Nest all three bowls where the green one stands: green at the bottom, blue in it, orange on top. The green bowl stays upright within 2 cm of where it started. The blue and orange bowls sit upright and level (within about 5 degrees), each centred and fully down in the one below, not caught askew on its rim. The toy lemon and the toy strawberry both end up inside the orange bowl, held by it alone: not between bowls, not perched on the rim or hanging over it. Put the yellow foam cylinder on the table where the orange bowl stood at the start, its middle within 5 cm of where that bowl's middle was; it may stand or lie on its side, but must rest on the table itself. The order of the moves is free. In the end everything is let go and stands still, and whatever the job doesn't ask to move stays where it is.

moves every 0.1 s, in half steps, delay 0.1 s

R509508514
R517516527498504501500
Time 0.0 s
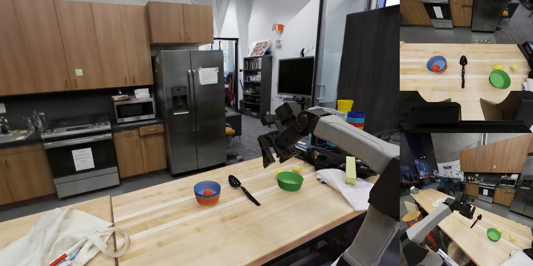C517 R561591438470568567591500541075

R532530549497506499500
R537546564495506498500
R535560570491504495500
R532574573487502495500
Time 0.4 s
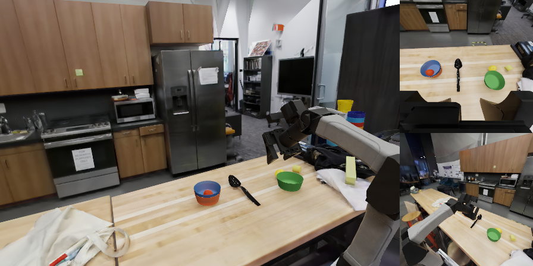C517 R568591446474566571594501534075

R531578571487502495500
R534578572487502495500
R526566556489500496500
R527566558489500496500
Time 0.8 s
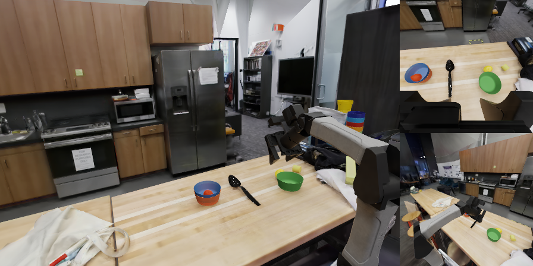C517 R574598456478569569596501529075

R529566562490502498500
R537570573490504498500
R531560561490502498500
R532554563492502497500
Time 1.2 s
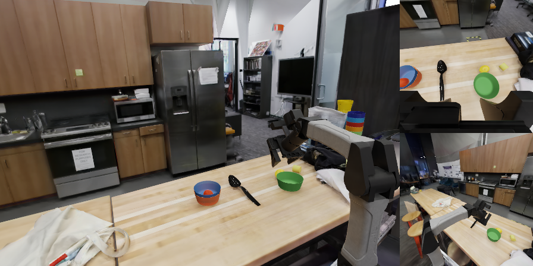C517 R580606465481572567597502525075

R531546565495502498500
R538550577496502497500
R532550563495502498500
R533558562492502497500
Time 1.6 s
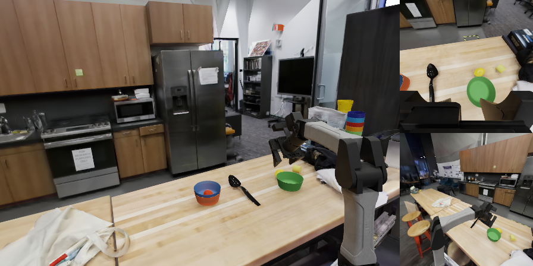C517 R586610475484572567598502522075

R532558560492502497500
R535556565493504499500
R531554552493502499500
R527552543491502500500
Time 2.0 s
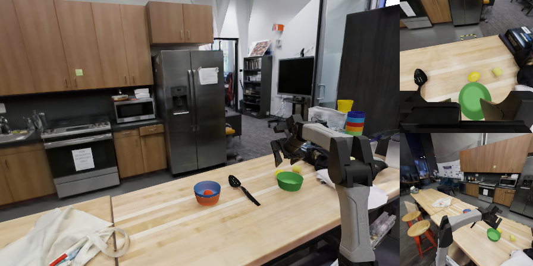C517 R591615483486573567598502518075

R520546537493500499500
R518544534493500499500
R517546527491500500500
R516546524490500498500
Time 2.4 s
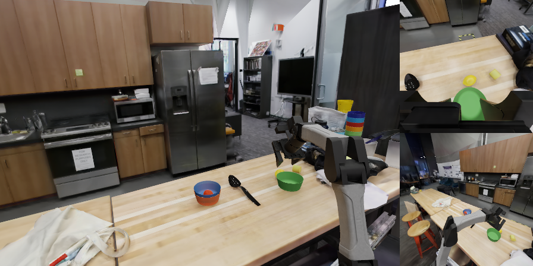C517 R593617488488573567599502517075

R513544518490498498500
R511544515490498498500
R512546512488498499500
R515548513488500499500
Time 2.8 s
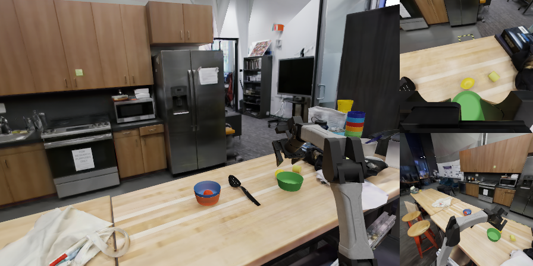C517 R594618491488572568599501516075

R515550513488500499500
R511550506487500500500
R507546501487498500500
R506544499488498499500
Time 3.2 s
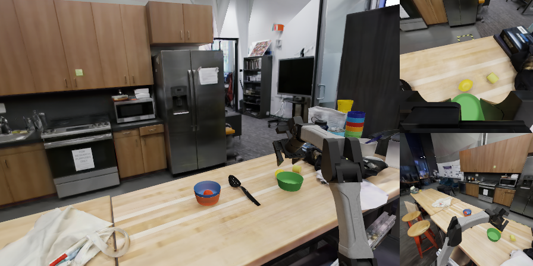C517 R596619493489572568599501515075

R505542496488498499500
R505544496488498499500
R505544496488498499500
R505542496488498499500
R502536495489498501500
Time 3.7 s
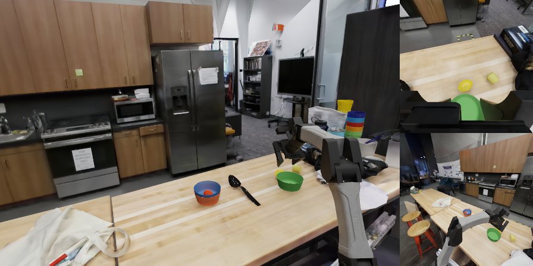C517 R596621494489574567599501516075

R501522493491498500500
R498510492
R498502492
R499500494
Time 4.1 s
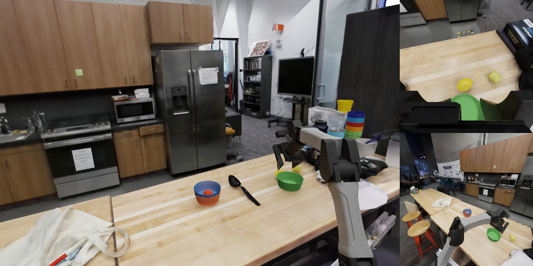C517 R596624493488575565599501516075

R498498496
hold
R498496501
R499494503
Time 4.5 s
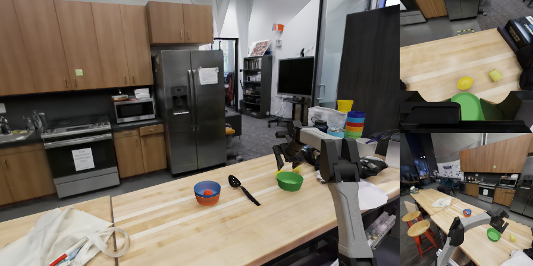C517 R596625492488577563599502516075

R500494504
R499496503
hold
hold
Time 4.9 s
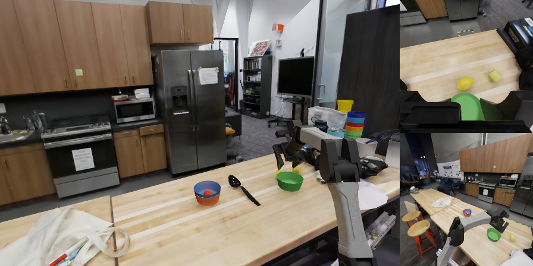C517 R596624493488576564599502516075

hold
R495506518503500501500
R491508533
R486518555504500500500
R483526568507500501500
R484534551503500501500
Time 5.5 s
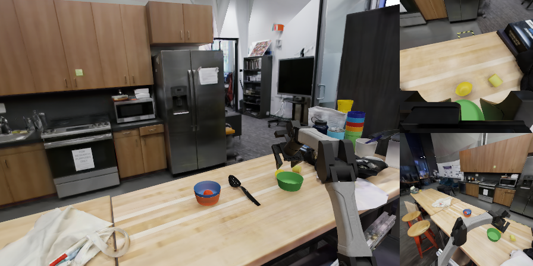C517 R596626500488575565599501516075

R481536535500500500500
R484530523500500500500
R486524518500502500500
R489520519502502499500
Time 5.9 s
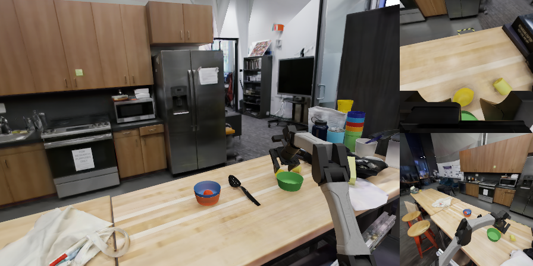C517 R595634502488578562598502517075

R490522520501502497500
R490524520
R489522519501502497500
R490512516
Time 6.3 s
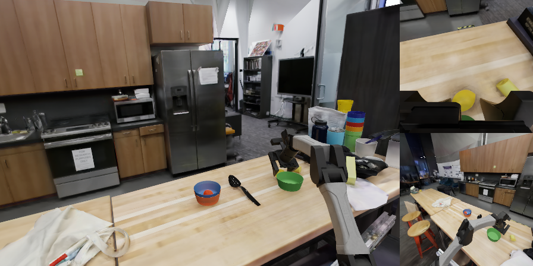C517 R595639503487579559598503518075

R492502515
R493494514506502499500
R493490514506502499500
R493492514506502499500
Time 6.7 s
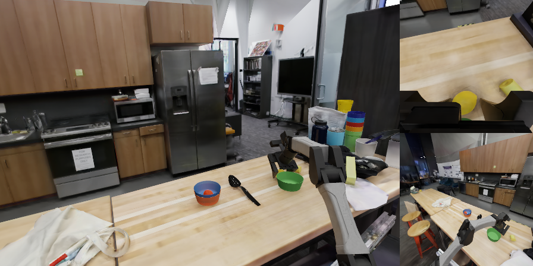C517 R594640504487580559598503518075

R494492511506502499500
R493494510
R495496509
R499496507504504498460
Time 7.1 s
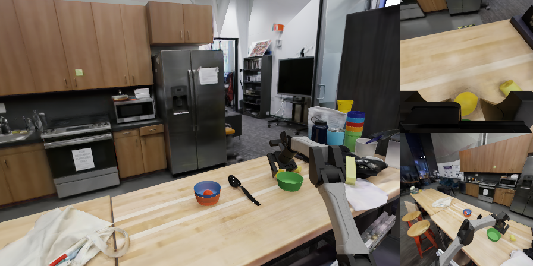C517 R593640504487579560598502518075

R503498505502504499460
R504500503502504499460
R505500502500502500460
R503500501500500500460
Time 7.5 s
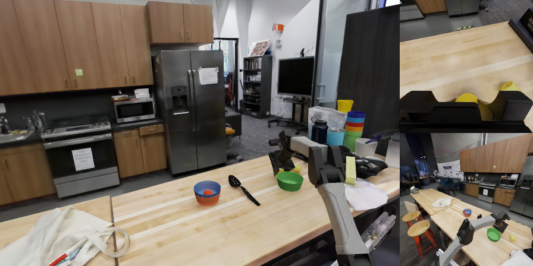C517 R593639505488578561599501517049

R502502499500500500460
R501492502504500500490
R502484504510500502490
R501464506518500505490
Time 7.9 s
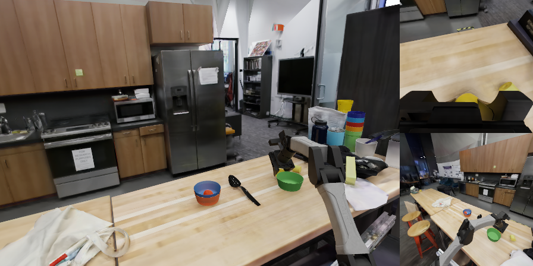C517 R593639506488577562599501517049

R498442505525500506490
R499412498528500507490
R500384496531498505490
R502372495529498506490
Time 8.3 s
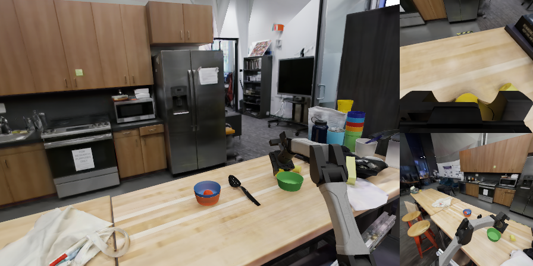C517 R593637507488573567599501516049

R500374491527498505490
R500404491520498506490
R499436489513496505490
R499456489509496505490
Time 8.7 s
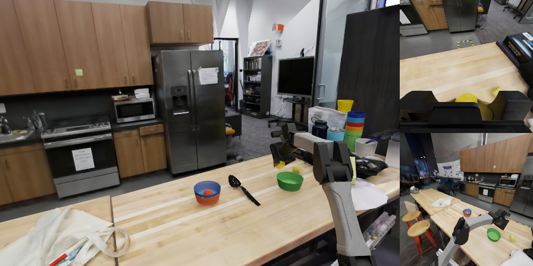C517 R593626508488566574599500515049

R500464487504496505490
R500464487504496505490
R500464487504496505490
R502466486505498502490
